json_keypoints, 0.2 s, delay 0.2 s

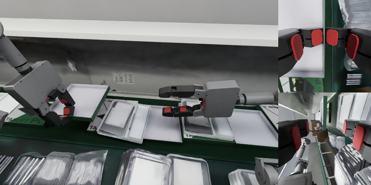R 565 -118 260, 17 96 -23, -4 -23 -97, 106. L 548 353 168, -1 -19 -98, -98 21 -3, 2. Base. Head 0 42. Camera 135 1 715, 74 0 -67, -1 -100 0
{"right": {"points": [545.1, -232.7, 288.3, 567.4, -103.2, 321.4, 562.4, -132.2, 198.9]}, "left": {"points": [548.6, 376.3, 286.2, 536.9, 355.7, 168.1, 558.2, 351.2, 168.8]}, "base": [0.0, 0.0, 0.000], "head": [0.000, 0.734]}

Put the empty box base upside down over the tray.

{"right": {"points": [536.8, -194.3, 259.5, 566.1, -67.0, 295.5, 559.7, -93.0, 172.4]}, "left": {"points": [519.0, 295.2, 293.2, 508.4, 266.7, 176.7, 527.8, 261.9, 177.8]}, "head": [0.000, 0.732]}
